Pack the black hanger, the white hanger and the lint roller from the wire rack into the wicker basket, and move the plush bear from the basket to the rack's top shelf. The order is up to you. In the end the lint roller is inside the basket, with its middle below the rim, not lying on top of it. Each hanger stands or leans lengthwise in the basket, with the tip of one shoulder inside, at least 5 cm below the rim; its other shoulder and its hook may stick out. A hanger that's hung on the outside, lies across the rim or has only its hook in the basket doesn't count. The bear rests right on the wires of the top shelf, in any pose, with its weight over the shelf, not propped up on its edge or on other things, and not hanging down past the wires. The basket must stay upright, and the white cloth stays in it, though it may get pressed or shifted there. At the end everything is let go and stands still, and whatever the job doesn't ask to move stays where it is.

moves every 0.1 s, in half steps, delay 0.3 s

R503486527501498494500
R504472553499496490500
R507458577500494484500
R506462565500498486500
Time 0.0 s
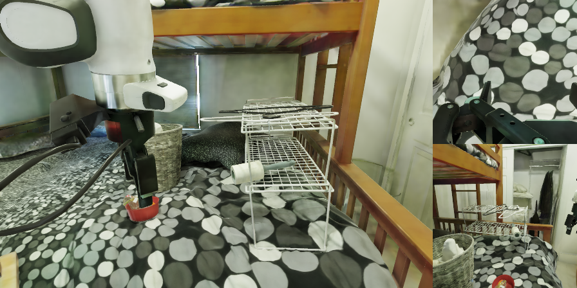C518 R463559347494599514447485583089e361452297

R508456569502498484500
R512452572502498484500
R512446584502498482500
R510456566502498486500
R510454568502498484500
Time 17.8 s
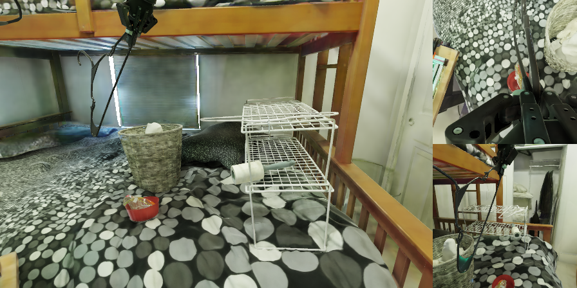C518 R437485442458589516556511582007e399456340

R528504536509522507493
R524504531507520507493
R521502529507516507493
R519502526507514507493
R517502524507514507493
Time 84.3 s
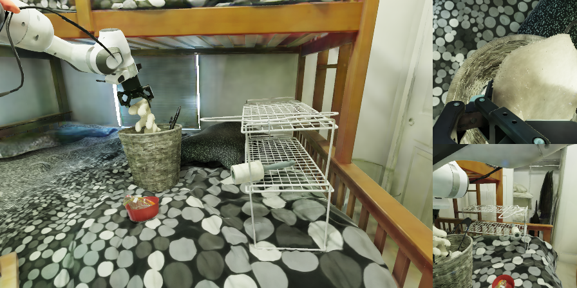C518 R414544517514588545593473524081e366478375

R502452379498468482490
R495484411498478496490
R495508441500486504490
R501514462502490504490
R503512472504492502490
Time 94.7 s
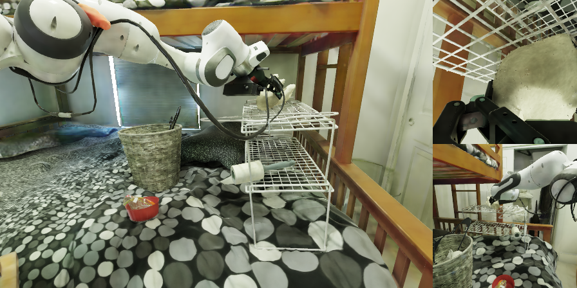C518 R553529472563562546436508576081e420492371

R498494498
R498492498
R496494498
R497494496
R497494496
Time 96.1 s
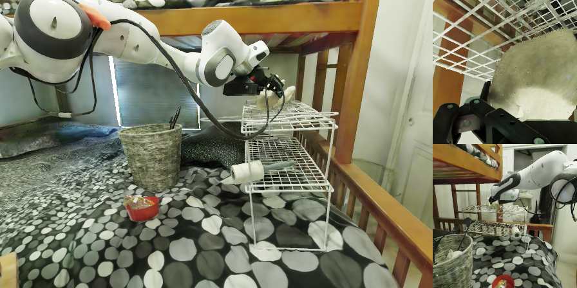C518 R553528472564561547436508576089e420492371

R496502500
hold
hold
hold
hold
hold
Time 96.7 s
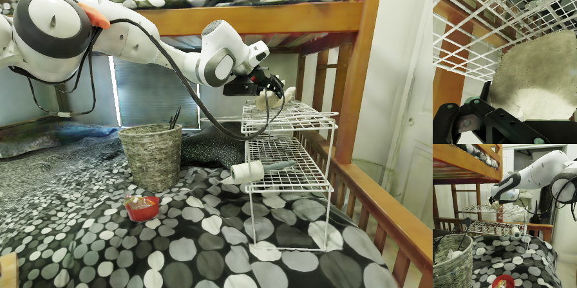C518 R552529472563562547436508576089e420491371

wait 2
Re517490480
Re535482458
Re554480438
R507492495506502501500
R509488493506502499500
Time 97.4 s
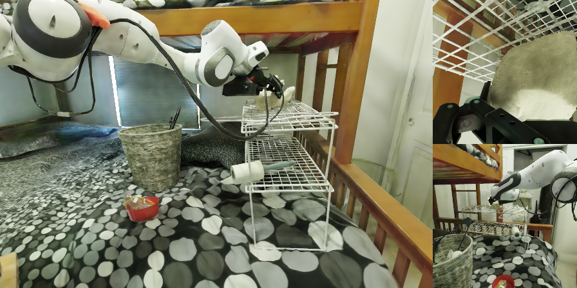C518 R551530473563563546435510576089e421491369

R504492500506502497500
R497496508
R495500507
hold
R505500495
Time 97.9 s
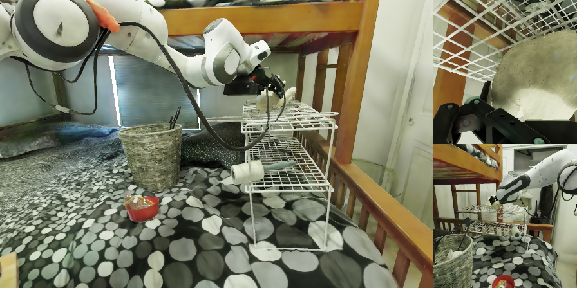C518 R552529472563562547436508576089e426489363

R507500493
R505498495
R502498496
hold
hold
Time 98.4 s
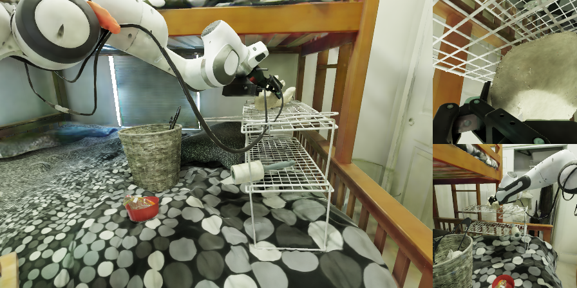C518 R552529472564562547436508577089e427488363

hold
R472474481
R444448461
R420450446492504499500
R403460436486506498500
R395478433482510498500
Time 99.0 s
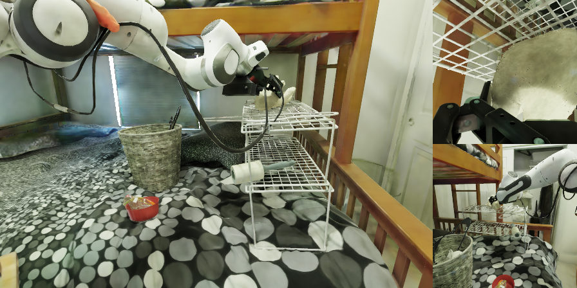C518 R551526471564560547436508576089e424485362

R416494442486508498500
R418504446484510496500
R418506448481510494500
R411502449475510491500
R430500463481508494500
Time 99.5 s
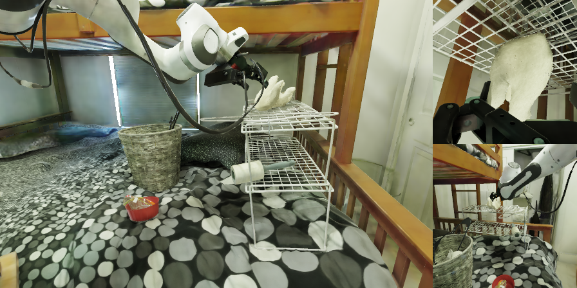C518 R537520463567562540439516577089e412471357

R430498463479508493500
R428496463475510489500
R420496462471510487500
R411498467468510484500
R407498471466508482500
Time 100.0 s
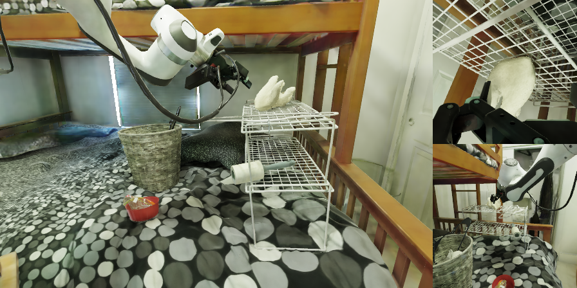C518 R521522457573562528443532576089e399462353

R415496474468508480500
R418496476468506480500
R420498478468506478500
R432496482472506479500
R431502486469506476500
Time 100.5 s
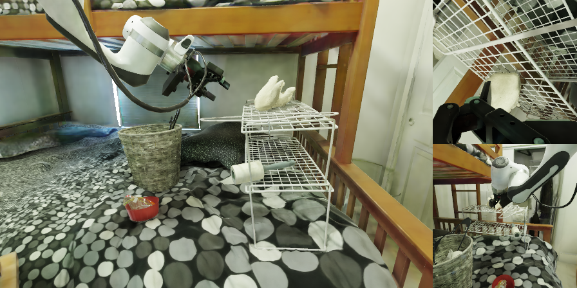C518 R503525453581558513450554568089e390458349

R429506488465506474500
R445500491472504479500
R442506497469504476490
R444508499465504472490
R447516502458504467484
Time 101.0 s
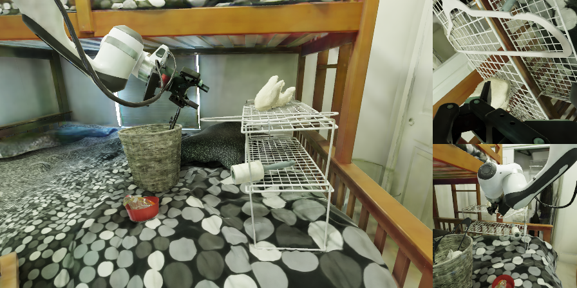C518 R488530451588548502459573555089e385457348

R448524510456502465492
R464528514452502462485
R478526517452502462492
R498522518450502462485
R510516519450500460492
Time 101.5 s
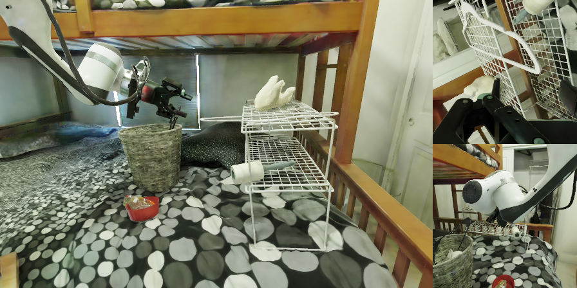C518 R476536449594533493472589535068e379459353

R530508522452500460485
R544502523456502461492
R566492522462502465494
R580486522470504468500
R572478523479504475500
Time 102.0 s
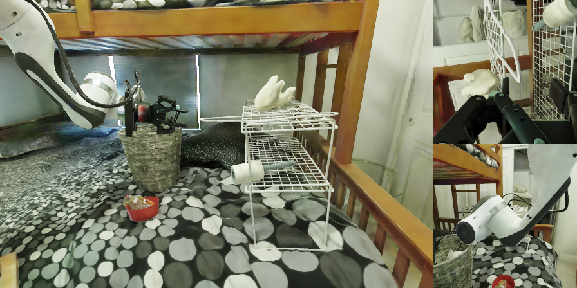C518 R476545448599510490490599506044e375467364

R566474522486504482500
R555470525491504487500
R551470526495502489500
R547472528497502492500
R543478529497500494500
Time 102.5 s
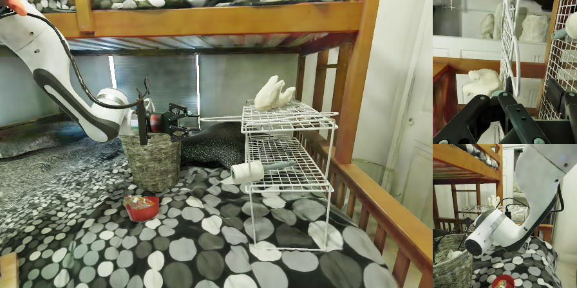C518 R487546447599497489502600493044e375473372

R537480529499500494500
R535480528499500494500
R533480530499500494500
R533482530
R531482530
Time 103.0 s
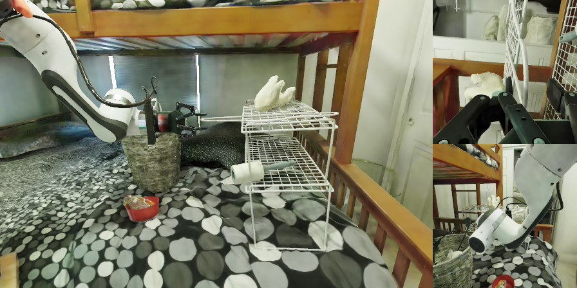C518 R493545446599495488504600493044e377474373

R527482529
R521482531
R517482530
R514482532
R513482528
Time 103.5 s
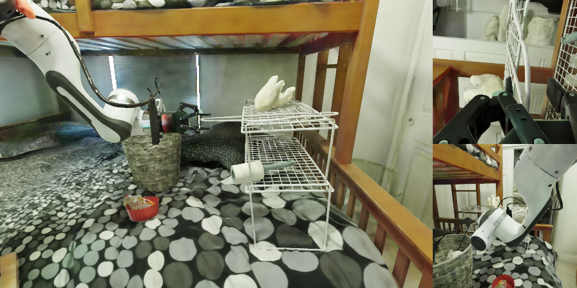C518 R495545446599495488504600492044e378475374

R510486521
R505492513
R502498504
hold
R499502494
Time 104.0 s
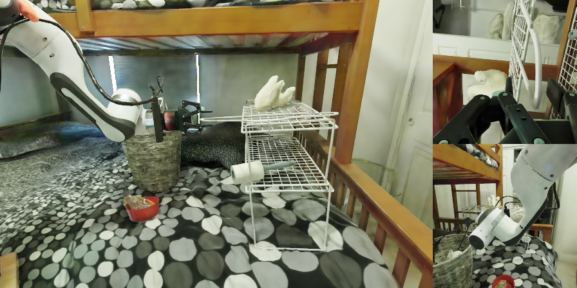C518 R497542450599492489507599492044e378477376

R497502494
R497500494
R497500496
hold
hold
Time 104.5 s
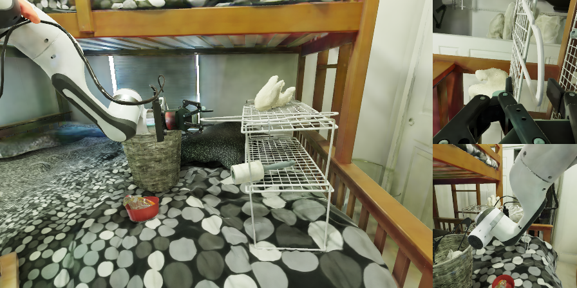C518 R498542450599492488507599492044e378478376

hold
hold
hold
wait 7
R498502496
R500502496
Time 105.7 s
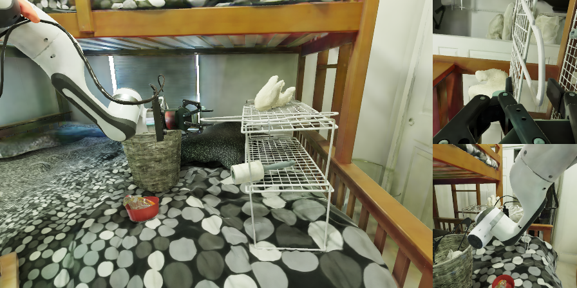C518 R497542450599493488506599492044e378478376

R500502498500500500460
R500500498500500500460
R500500500500500500460
R500500500500500500468
R500500500500500500477
R500500500500500500486
R500500500500500500495
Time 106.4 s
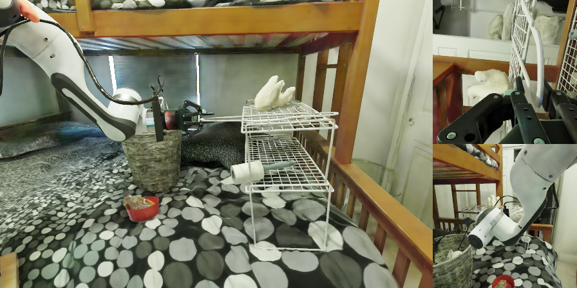C518 R497542450599493488506599492014e378478376

R500500500500500500495
R500500500500500500495
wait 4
R498460500499500494495
R496422500499502488495
R491390493506508487495
R485370488512514487495
R478370481519522494495
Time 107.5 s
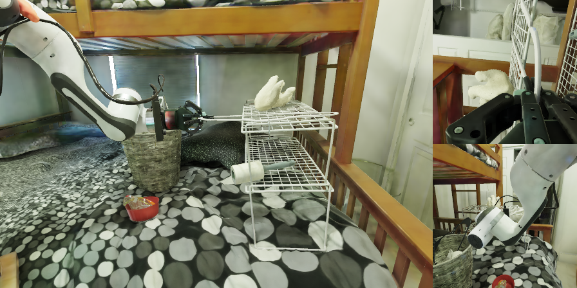C518 R497540450599492488507599492005e377476374

R473378475526530499495
R468388468532534504495
R464396463534538506495
R458406461535538508495
R455412458535540510495
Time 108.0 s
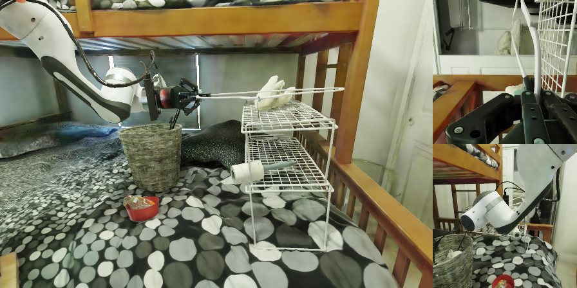C518 R493519445596494474507600505005e377470368

R449418456537538510495
R445422453537538512495
R441428451537538512495
R439432450537538514495
R435436450537538514495
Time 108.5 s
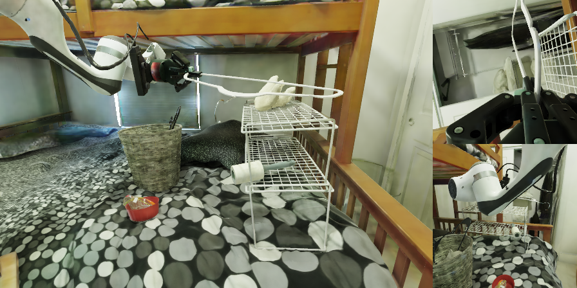C518 R487505437588510454503597525005e377466364

R433440450537538514495
R431444450539538515495
R431448452539540515495
R429452453539540513495
R429454455539540513495
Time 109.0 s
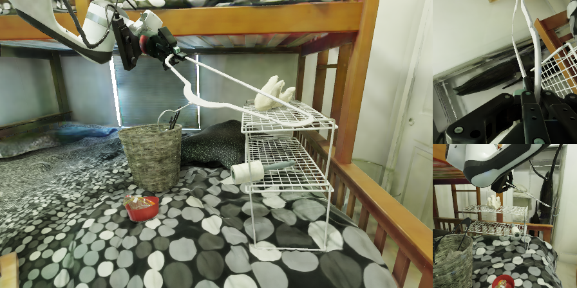C518 R475493425571535439499587549005e378462357

R433458458539542513495
R433460458539542513495
R436464462539542513495
R438466464539542513495
R439466469539544513495
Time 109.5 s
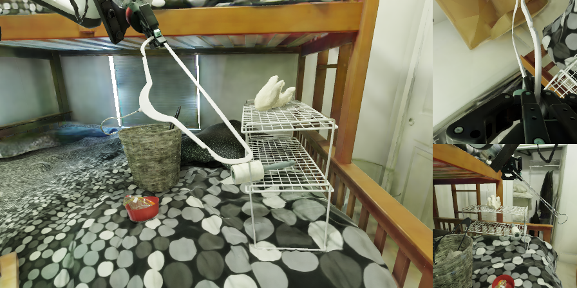C518 R463485415551559437501572569005e381458352

R439468473539544515495
R442468477537544514495
R444470481537544514495
R447472490535546514495
R450472494535546514495
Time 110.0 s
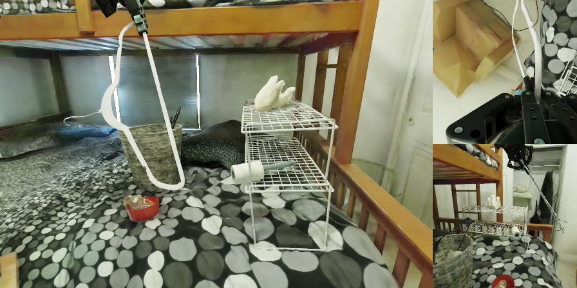C518 R452480408528580447510553584005e384455345

R454474501532546516495
R457474507532546516495
R462474514530546518495
R467476520530546518495
R472476531530546518495
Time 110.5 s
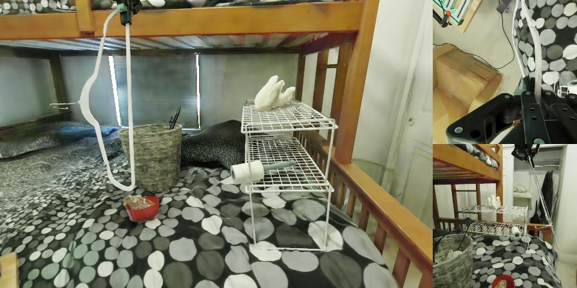C518 R444476406505594465525533591005e387453339

R479478540530546518495
R488482553530546518495
R495486562530546518495
R500494568530548520495
R503500575530548520495
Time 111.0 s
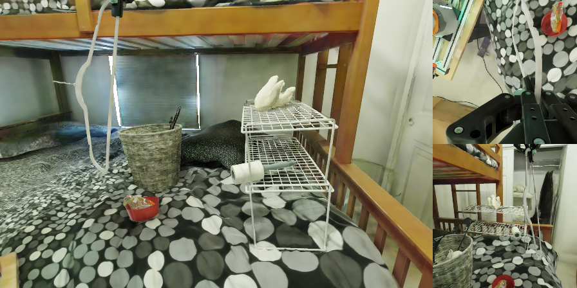C518 R439471410485598488543517589005e390452333

R507512579530548522495
R508520582529548524495
R508530584527546525495
R507536577523542525495
R505536563518536520495
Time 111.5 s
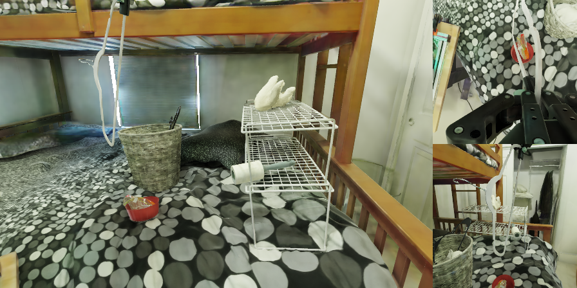C518 R441469423474595516563503578005e391451329

R504536553514530518495
R499534546510526515495
R495530540509522513495
R496526536505520511495
R494522530505518509495
